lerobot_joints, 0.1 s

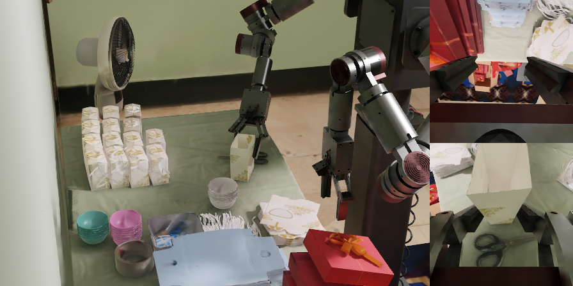R joints 141 -66 -140 -91 51 59 6, 391 -37 57, 36 61 -71, 86 -50 0, 52. L joints 35 46 -64 -113 -80 130 -69, 315 476 192, -2 2 -100, 2 -100 -2, 83. Camera 883 1752 1149, -19 -85 -49, -98 22 0
{"right_j1.pos": 141.1, "right_j2.pos": -66.4, "right_j3.pos": -140.2, "right_j4.pos": -90.6, "right_j5.pos": 50.7, "right_j6.pos": 59.4, "right_j7.pos": 6.0, "right_grip.pos": 63, "left_j1.pos": 35.1, "left_j2.pos": 46.4, "left_j3.pos": -64.0, "left_j4.pos": -112.9, "left_j5.pos": -79.7, "left_j6.pos": 130.0, "left_j7.pos": -68.6, "left_grip.pos": 100}

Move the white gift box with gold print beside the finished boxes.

{"right_j1.pos": 141.9, "right_j2.pos": -66.1, "right_j3.pos": -138.9, "right_j4.pos": -92.5, "right_j5.pos": 51.0, "right_j6.pos": 61.7, "right_j7.pos": 7.2, "right_grip.pos": 59, "left_j1.pos": 35.7, "left_j2.pos": 46.1, "left_j3.pos": -64.3, "left_j4.pos": -113.4, "left_j5.pos": -79.8, "left_j6.pos": 129.9, "left_j7.pos": -68.6, "left_grip.pos": 100}
